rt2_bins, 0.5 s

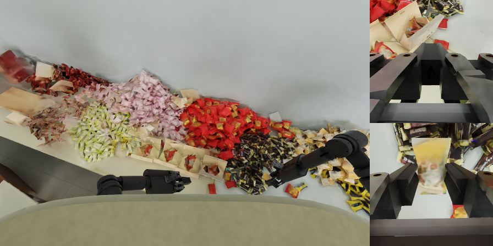R 391 -410 122, 9 14 -99, 75 -66 -3, 32. L 371 -15 153, 25 -72 -64, -94 -33 0, 0. Base. Camera 119 -1 865, 64 -1 -77, 0 -100 1

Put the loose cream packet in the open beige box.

0 155 225 133 136 118 176 185 128 128 128 128 128 128 255 128 128 128
